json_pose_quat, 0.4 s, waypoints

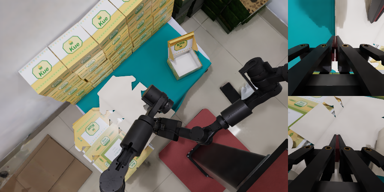R 386 146 22, 65 39 -64, 51 -86 -1, 0. L 443 60 61, 22 3 -98, -9 100 1, 1. Camera 378 154 1204, 9 -9 -99, -70 -72 0
{"right": {"position": [0.386, 0.146, 0.022], "rotation": [0.115, -0.875, -0.238, -0.405], "gripper": 0.000}, "left": {"position": [0.443, 0.060, 0.061], "rotation": [0.111, -0.044, 0.993, 0.012], "gripper": 0.001}}

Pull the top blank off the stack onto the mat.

{"right": {"position": [0.384, 0.147, 0.022], "rotation": [0.127, -0.868, -0.256, -0.406]}, "left": {"rotation": [0.110, -0.045, 0.993, 0.013], "gripper": 0.000}}
